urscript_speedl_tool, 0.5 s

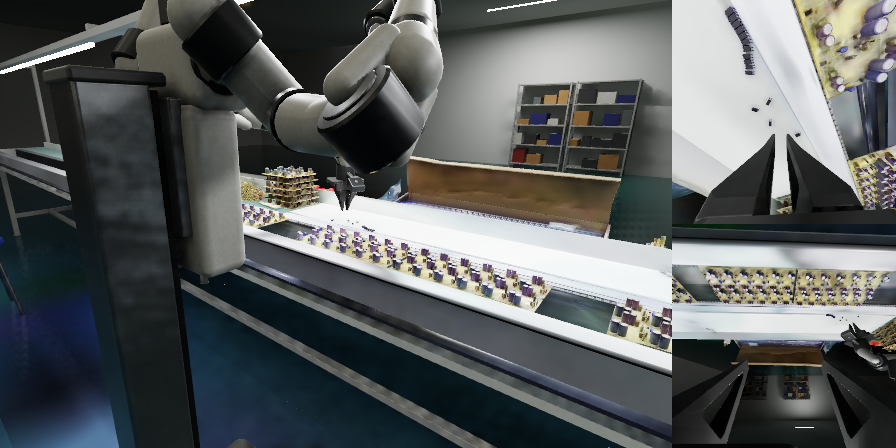R 120 22 749, 34 84 42, -78 0 63, 89. L 28 281 1170, -1 100 5, -94 1 -33, 13. Camera 334, 0 28 96, 100 0 0

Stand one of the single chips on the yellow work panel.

speedl(in_tool([0.000, 0.000, 0.000, 0.00, 0.00, 0.00]), a=5) # right
rq_move(2) # right
speedl(in_tool([-0.008, -0.021, 0.017, 0.00, -0.02, 0.07]), a=5) # left
rq_move(215) # left
